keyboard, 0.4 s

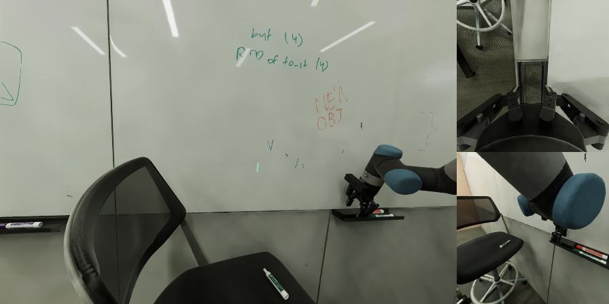R 572 343 755, -5 94 34, -15 -34 93, 54. Camera 399, 1 16 99, 100 -6 0

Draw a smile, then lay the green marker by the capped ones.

> a36 r50 s46 k1 e5 j2 z6
